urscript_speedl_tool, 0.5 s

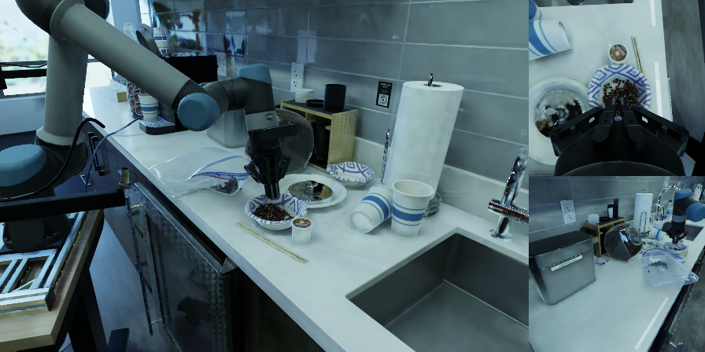R 23 383 781, 16 96 -25, -83 -1 -56, 7. Camera 460, 0 40 92, 100 -1 0

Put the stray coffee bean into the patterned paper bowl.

speedl(in_tool([-0.001, -0.002, 0.003, 0.00, 0.00, 0.00]), a=5)
rq_move(255)
